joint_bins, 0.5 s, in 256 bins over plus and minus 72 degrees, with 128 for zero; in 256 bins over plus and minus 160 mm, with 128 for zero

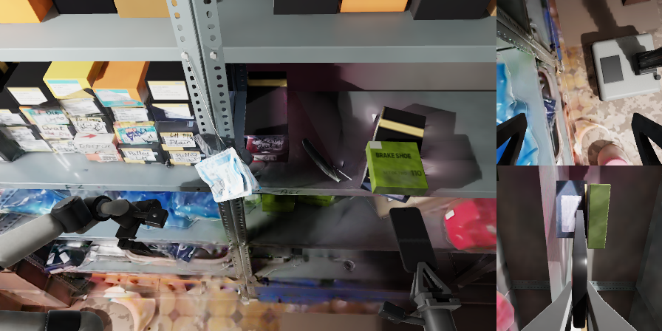R joints 36 42 93 -106 14 -48 -55, 302 -546 50, 100 7 0, 0 1 100, 10. L joints 12 122 65 -140 79 29 -66, 389 91 -40, -7 -44 -89, -98 18 -1, 89. Torso joints 640. Base. Camera 21 -212 816, 58 7 -82, 7 -100 -4

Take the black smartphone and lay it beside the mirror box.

128 128 128 128 128 128 128 0 128 128 128 128 128 128 128 255 128 127 109 128
